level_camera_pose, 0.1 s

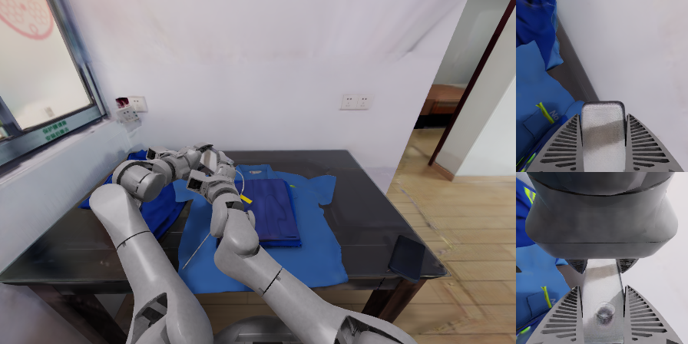R -153 373 640, -28 11 95, 40 -89 22, 74. L -197 365 685, 20 31 93, 40 -89 21, 76. Base. Camera 617, 0 54 84, 100 0 0
R462593410472511595540411522074 L451591421520531593540411521076 B500500500

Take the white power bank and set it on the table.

R462593410472511595540411522033 L451591421520531593540411521043
